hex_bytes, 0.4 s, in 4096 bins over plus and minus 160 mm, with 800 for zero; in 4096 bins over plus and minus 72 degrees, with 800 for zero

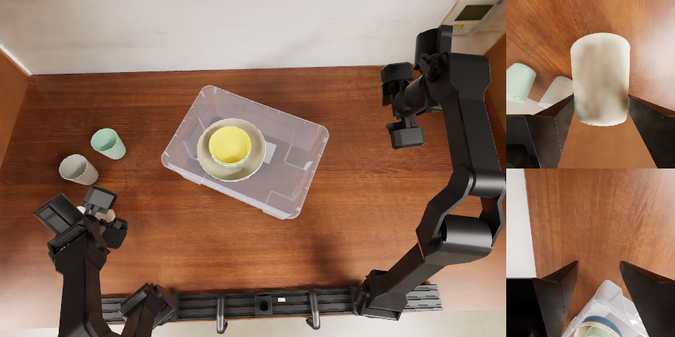R 330 579 368, 4 96 29, 11 28 -95, 50. L -428 700 137, -52 76 39, -40 19 -90, 57. Camera 794, 0 93 36, 100 0 0

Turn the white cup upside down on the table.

8008008008008008006D17217E794083773E8B0797
